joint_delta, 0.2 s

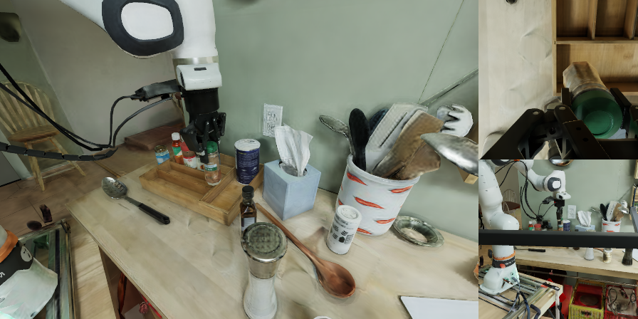R joints -15 -14 2 -139 1 127 54, 453 -103 193, 2 0 -100, 94 35 2, 43. Camera 243 -479 424, 54 67 -51, 77 -64 -3

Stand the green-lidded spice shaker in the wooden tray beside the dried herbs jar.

R517550524554505484539460
